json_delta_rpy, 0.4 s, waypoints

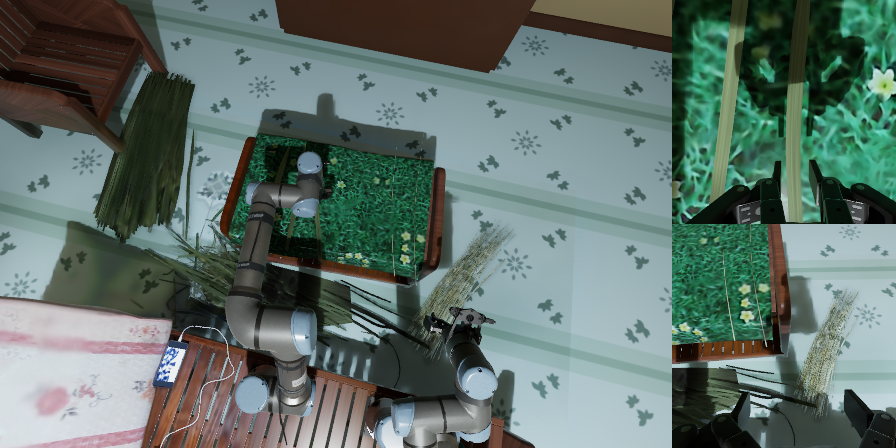R 372 -293 625, 46 1 -89, 1 -100 -1, 88. L 715 215 433, 0 -1 -100, 30 -96 1, 30. Camera 238 12 1696, 30 8 -95, 24 -97 0

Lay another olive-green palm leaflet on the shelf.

{"left": {"position": {"x": 0.2, "y": 0.6, "z": -2.8}, "rotation": {"roll": 0.1, "pitch": 0.2, "yaw": -0.1}, "grip": 0.35}}
